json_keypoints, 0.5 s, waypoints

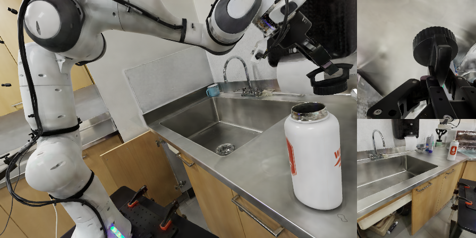R 516 -557 256, 18 -49 -86, 95 30 3, 17. Camera -67 -581 400, 65 69 -31, 61 -72 -32
{"arm": {"points": [494.3, -498.4, 358.4, 497.9, -562.3, 255.2, 533.3, -551.2, 256.3]}}

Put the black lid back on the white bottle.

{"arm": {"points": [396.8, -486.9, 423.6, 415.8, -544.8, 319.8, 433.7, -535.3, 319.7]}}
